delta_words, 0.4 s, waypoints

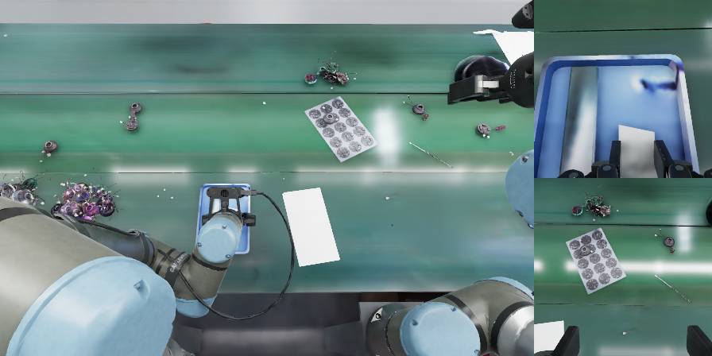R 371 439 380, -2 87 49, 100 0 3, 88. L -87 847 310, -1 87 50, 100 0 0, 30. Camera 872, 1 89 45, 100 -1 0

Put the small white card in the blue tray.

R open 1 L down 2 close 10
